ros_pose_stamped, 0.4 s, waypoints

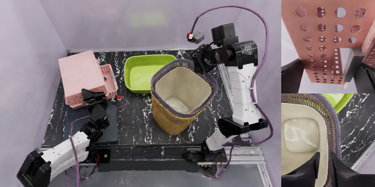R 294 -213 365, 54 33 -78, 63 -77 11, 19. L 258 307 209, 93 37 -2, -3 2 -100, 82. Camera -181 25 951, 51 1 -86, -1 -100 -2
right_pose: {position: {x: 0.2944, y: -0.2132, z: 0.3652}, orientation: {x: -0.883, y: -0.331, z: -0.328, w: 0.062}}
right_gripper: {position: 0.0192}
left_pose: {position: {x: 0.2579, y: 0.3074, z: 0.2093}, orientation: {x: -0.585, y: 0.410, z: -0.386, w: 0.583}}
left_gripper: {position: 0.0815}

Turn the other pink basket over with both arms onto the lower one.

right_pose: {position: {x: 0.2924, y: -0.2131, z: 0.3677}, orientation: {x: -0.880, y: -0.332, z: -0.334, w: 0.063}}
right_gripper: {position: 0.0181}
left_pose: {position: {x: 0.2620, y: 0.2973, z: 0.2118}, orientation: {x: -0.573, y: 0.413, z: -0.419, w: 0.571}}
left_gripper: {position: 0.0420}
